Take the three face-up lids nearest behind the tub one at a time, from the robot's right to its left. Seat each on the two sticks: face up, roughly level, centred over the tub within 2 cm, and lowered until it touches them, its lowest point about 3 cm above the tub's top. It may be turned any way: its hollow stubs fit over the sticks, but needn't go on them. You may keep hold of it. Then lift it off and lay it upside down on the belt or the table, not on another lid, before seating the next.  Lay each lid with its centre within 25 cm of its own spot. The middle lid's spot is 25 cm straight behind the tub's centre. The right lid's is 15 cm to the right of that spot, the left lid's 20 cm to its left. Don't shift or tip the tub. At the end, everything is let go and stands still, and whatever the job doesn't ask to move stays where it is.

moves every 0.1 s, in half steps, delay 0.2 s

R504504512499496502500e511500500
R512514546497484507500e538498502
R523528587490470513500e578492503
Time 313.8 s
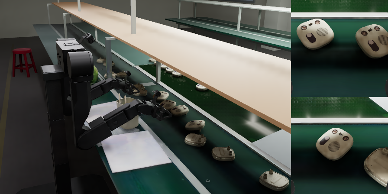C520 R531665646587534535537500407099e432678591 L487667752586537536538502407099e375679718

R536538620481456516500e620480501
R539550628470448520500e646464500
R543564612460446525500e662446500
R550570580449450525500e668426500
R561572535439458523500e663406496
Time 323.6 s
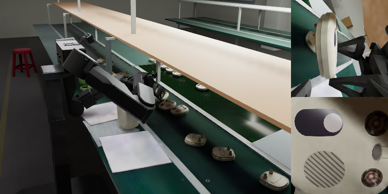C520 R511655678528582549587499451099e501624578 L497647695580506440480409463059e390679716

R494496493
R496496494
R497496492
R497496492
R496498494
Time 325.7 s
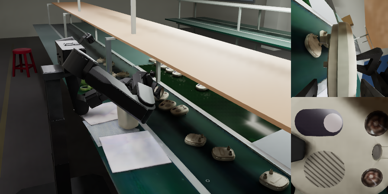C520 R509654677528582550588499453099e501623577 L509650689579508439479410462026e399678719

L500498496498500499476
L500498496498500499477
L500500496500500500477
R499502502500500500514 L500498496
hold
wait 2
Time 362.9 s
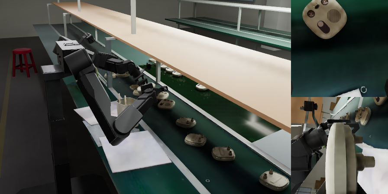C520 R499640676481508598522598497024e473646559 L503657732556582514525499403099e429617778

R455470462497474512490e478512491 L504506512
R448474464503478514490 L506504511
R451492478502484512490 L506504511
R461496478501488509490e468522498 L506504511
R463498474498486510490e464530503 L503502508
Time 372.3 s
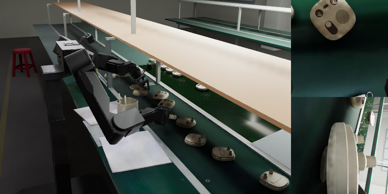C520 R530678654529542586516409539024e473639552 L503658735555582516528500404099e428618778

R500522506500498496490
R498512506
R500504506
R501500507
R501502509
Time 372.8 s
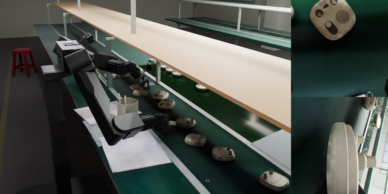C520 R530684654529542586513409540024e473641553 L503658735555582516528500404099e428618778

R499504508
R500500506
R500500506
R500498506
R499494508
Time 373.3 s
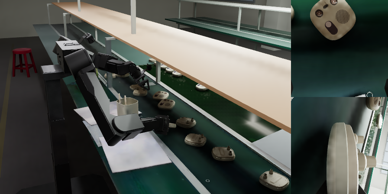C520 R530688654529542586513409540024e472642554 L503658735555582516528500404099e428618778

R499490508
R499486508
R501484509
R501484509
R501488507
R500490506
R498492506
R499492504
R499496502
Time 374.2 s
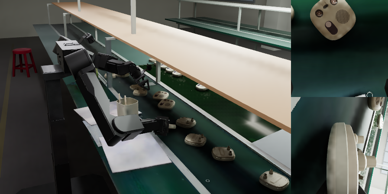C520 R529689655529542586513409540024e472642555 L503658735555582516528500404099e428618778

hold
hold
R500500500500500500540
R500500500500500500540
R500500500500500500540
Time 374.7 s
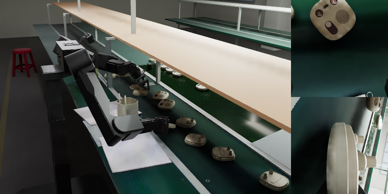C520 R529689655529542586512409540028e472642555 L503658735555582516528500404099e428618778

R500500500500500500524
R500500500500500500509
hold
hold
hold
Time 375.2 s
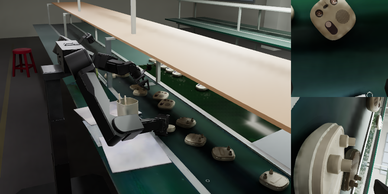C520 R529689655529542586512409540071e472642555 L503658735555582516528500404099e428618778

hold
L503504503501504503500
L508508507502508505500
R499500493 L516518524509514510500
R498500488 L524526538514520514500
R493496474 L527530556519522518500
R490496461 L531528562519522518500
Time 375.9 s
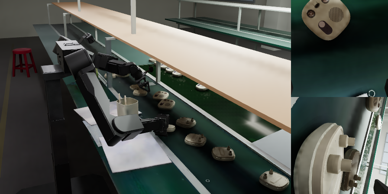C520 R529688655529540587512408538071e472641553 L507664735551585512511507401099e429616778

R490482449 L533528563519522518500
R495466448 L532532560517522517500
R497436464 L530530559515522517500
R498424473 L530526555513522516500
R498440484 L525516540511514511500
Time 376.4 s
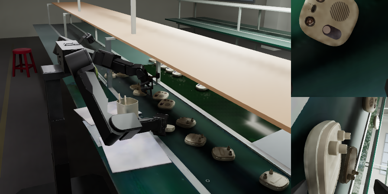C520 R526682648528541587513409539071e470636548 L513672744541590512485519403099e430611779

R500438489504500501487 L528518537509516510500
R499432493510500508487 L535524527509528514500
R501422496514498512493 L540526533509528516500
R505430498517498517500 L542522541509526514500
R507460499510498508500 L529510531508512507500e527496481
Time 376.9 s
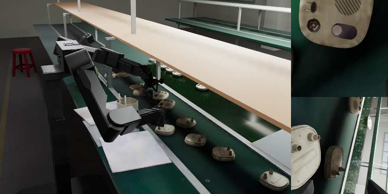C520 R523667647524537590521408532058e470629543 L518680752531594510460523411099e435607777

R505470498509498510500 L523504522505506504500e519500486
R503468499514498519500 L519502506501510503500
R510470496509500510500 L516504502
R511476494506500511500 L512498498
R506478496509498516500 L506498496
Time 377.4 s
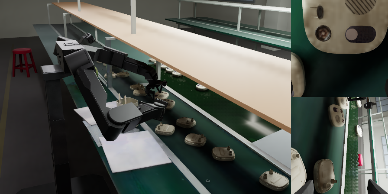C520 R522659649516528595533408521058e470627542 L522682758527596510451523416099e439606774

R510480496508500512500 L507498494
R516488493504502506500 L507498494
R516492493504502510500 L505496493
R513490494507500516500 L504496495
R515488495507500514500 L503494499
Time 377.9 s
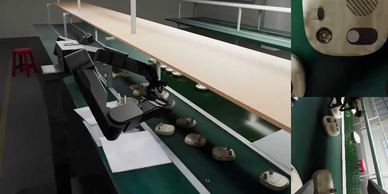C520 R519654650509522597546412516058e471627542 L522683757527596511451523416099e440606774

R517492496505502509500 L503494499
R514496497503502508500 L503496499
R512494498505500509500
R514496497
R517500496
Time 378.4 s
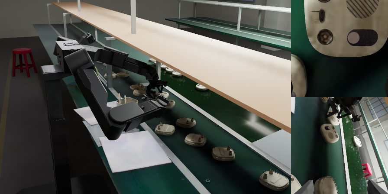C520 R519652651505518598553416512058e471627543 L522682757527596511451524416099e440606773

R515500495
R514500497
R510500497
R505500498
hold
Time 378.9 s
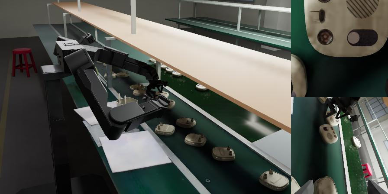C520 R521652650506518598553416512058e472627543 L522682757527596511451524416099e441606773

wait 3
L501514498
L501526496
L501538496
L497546501
L493546506500498506500
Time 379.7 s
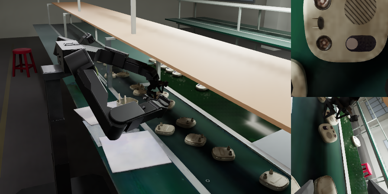C520 R521652650506518598553416512058e472627543 L525683756530595510450525417099e442606772

L493538506
L501528507
L500526504
L497528503
L497524501
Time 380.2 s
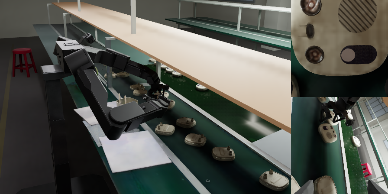C520 R521652650506518598553416512058e472627543 L526689755528595510449524417099e444609769

L501522503
L504518501
L499516504
L493514506
L492514510
